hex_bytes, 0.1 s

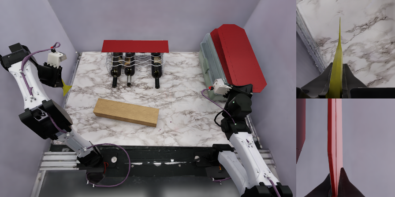R 459 575 391, 49 -2 87, -1 -100 -2, 3. L -435 623 435, 20 87 46, 92 0 -39, 7. Camera 852, 0 87 49, 100 0 0

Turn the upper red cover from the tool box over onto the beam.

7FF806802800800800FFF800800800800800800FFF
